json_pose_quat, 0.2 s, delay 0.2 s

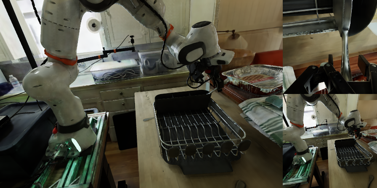R 719 84 190, 40 15 -90, 12 97 22, 46. Camera 288 -539 519, 5 90 -44, 99 -10 -11
{"arm": {"position": [0.719, 0.084, 0.190], "rotation": [0.198, 0.082, 0.972, 0.096], "gripper": 0.046}}

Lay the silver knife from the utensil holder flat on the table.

{"arm": {"position": [0.721, 0.083, 0.190], "rotation": [0.201, 0.075, 0.973, 0.084], "gripper": 0.006}}
